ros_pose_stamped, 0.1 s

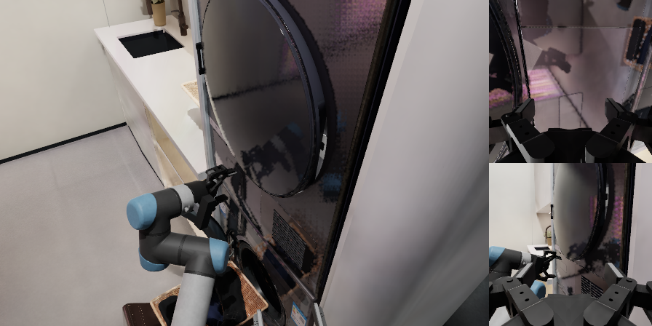R 122 77 1190, 81 58 9, 59 -81 0, 85. L 446 393 1040, 90 -27 -35, -31 16 -94, 85. Camera -127 11 1735, 65 37 -66, 49 -87 -1
right_pose: {position: {x: 0.1216, y: 0.0773, z: 1.1903}, orientation: {x: -0.640, y: -0.209, z: -0.704, w: 0.226}}
right_gripper: {position: 0.0850}
left_pose: {position: {x: 0.4461, y: 0.3935, z: 1.0405}, orientation: {x: -0.466, y: 0.675, z: -0.448, w: 0.355}}
left_gripper: {position: 0.0848}

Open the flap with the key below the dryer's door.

right_pose: {position: {x: 0.1217, y: 0.0774, z: 1.1902}, orientation: {x: -0.641, y: -0.209, z: -0.704, w: 0.225}}
left_pose: {position: {x: 0.4776, y: 0.4217, z: 0.9878}, orientation: {x: -0.474, y: 0.695, z: -0.411, w: 0.353}}
left_gripper: {position: 0.0850}
